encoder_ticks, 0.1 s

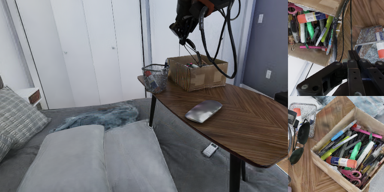R joints 14 0 2 -111 -22 134 13, 650 129 220, 43 -13 -90, -21 95 -24, 3. Camera 32 484 313, 87 -27 -41, -31 -95 -5
2203,2045,2066,783,1803,3573,2196,3

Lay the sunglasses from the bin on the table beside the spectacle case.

2193,2027,2062,764,1842,3470,2169,0
